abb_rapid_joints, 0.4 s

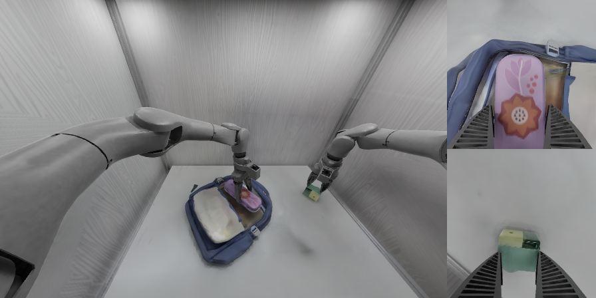R joints 40 -66 -113 -63 -22 43 53, 533 -515 81, 10 -9 -99, 68 73 0, 57. L joints -40 5 114 -64 -28 6 -68, 470 -88 95, -19 -14 -97, -70 71 4, 88. Base. Camera 46 26 675, 83 0 -55, -1 -100 0
T_ROB_R: MoveAbsJ [39.7,-65.5,-112.6,-62.9,-22.1,43.1,52.7], vmax, fine, tool0;
T_ROB_R: g_MoveTo 57.0;
T_ROB_L: MoveAbsJ [-40.0,4.8,114.1,-64.2,-27.8,6.1,-68.1], vmax, fine, tool0;
T_ROB_L: g_MoveTo 88.5;
Set_base [0.0,0.0,0.0];

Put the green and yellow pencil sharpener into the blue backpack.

T_ROB_R: g_MoveTo 58.1;
T_ROB_L: MoveAbsJ [-39.9,2.4,118.6,-60.8,-31.5,3.4,-66.1], vmax, fine, tool0;
T_ROB_L: g_MoveTo 82.3;
